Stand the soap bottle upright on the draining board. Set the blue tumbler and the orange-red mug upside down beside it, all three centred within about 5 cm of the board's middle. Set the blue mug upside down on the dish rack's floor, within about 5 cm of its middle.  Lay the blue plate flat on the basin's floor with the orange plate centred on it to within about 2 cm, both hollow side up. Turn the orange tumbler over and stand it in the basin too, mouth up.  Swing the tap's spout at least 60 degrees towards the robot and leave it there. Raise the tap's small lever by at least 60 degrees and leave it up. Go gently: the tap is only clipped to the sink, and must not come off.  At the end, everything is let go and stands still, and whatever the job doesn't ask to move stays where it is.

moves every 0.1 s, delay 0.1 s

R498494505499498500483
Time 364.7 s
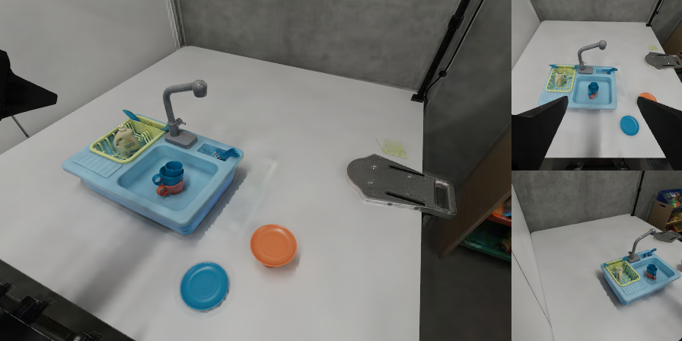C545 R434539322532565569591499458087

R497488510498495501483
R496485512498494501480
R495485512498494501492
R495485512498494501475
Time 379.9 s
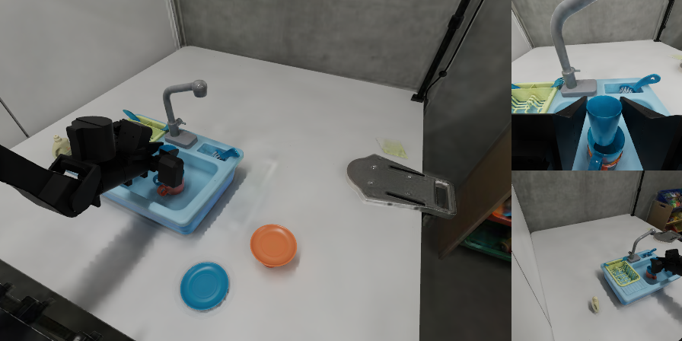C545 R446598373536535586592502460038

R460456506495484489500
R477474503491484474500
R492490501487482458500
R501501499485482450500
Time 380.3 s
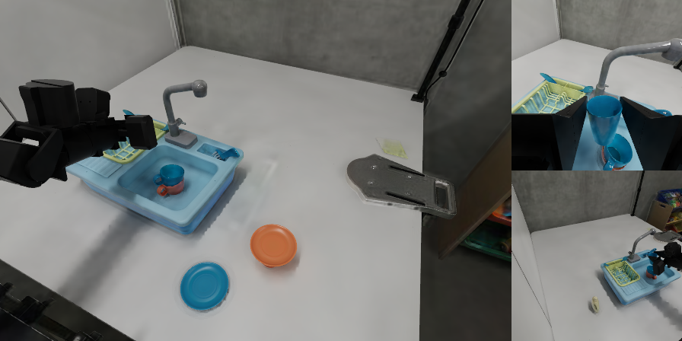C545 R436587375526535590593466486038

R501500500485483450500
R500499500486483450500
R500499500486482450500
R501500500485482450500
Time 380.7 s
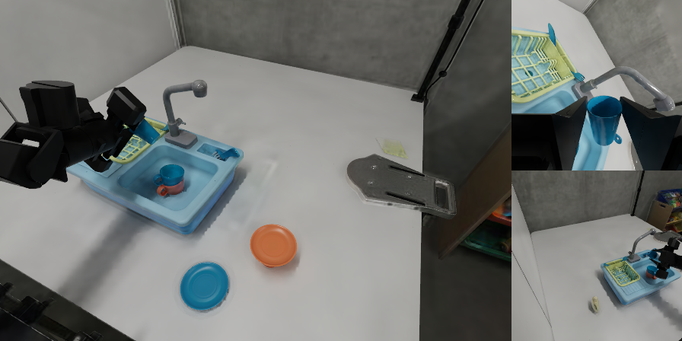C545 R436587375527535590549415519038

R500500500485483450500
R500499500485483450500
R500499500485482451500
R500499500485482451500
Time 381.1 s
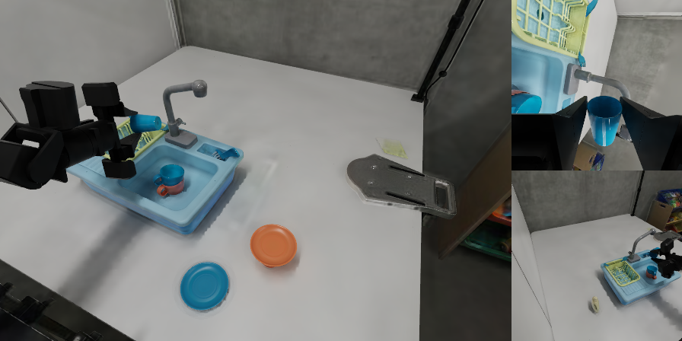C545 R435587375527536589478412542038

R500499501486482450500
R500498501486482450500
R500499500486482450500
R500500500491490470500
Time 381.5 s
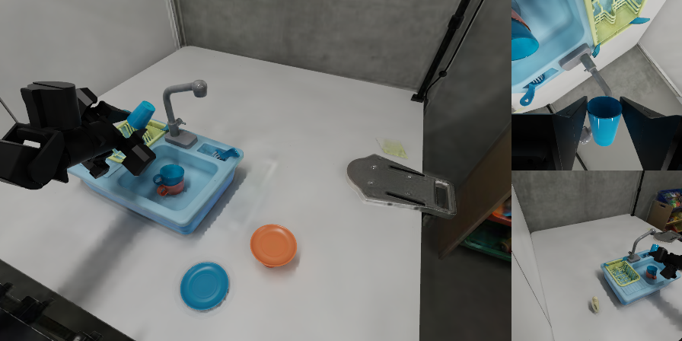C545 R436587375527536590424450542038

R500499500497497490500
hold
hold
hold
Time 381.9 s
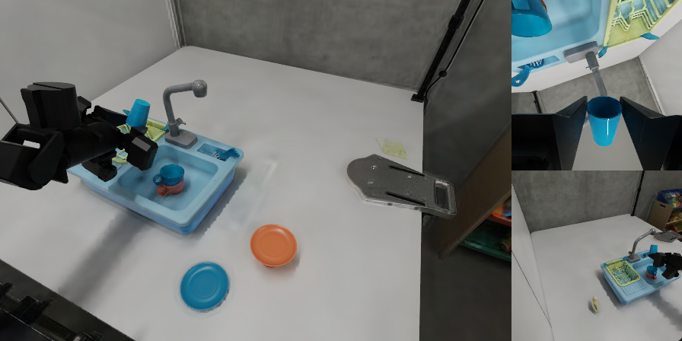C545 R435588375527536589415466539038

R488506506499496497500
R456524517497488490500
R418545524495479482500
R396557520495474478500
